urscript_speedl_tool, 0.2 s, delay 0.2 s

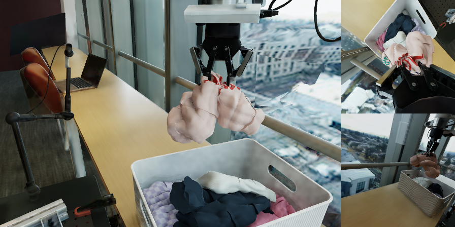R 113 171 569, 1 100 -1, -94 1 33, 38. Camera 527, 0 39 92, 100 0 0

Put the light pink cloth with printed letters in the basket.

speedl(in_tool([0.083, -0.060, 0.105, 0.01, 0.01, 0.04]), a=5)
rq_move(255)
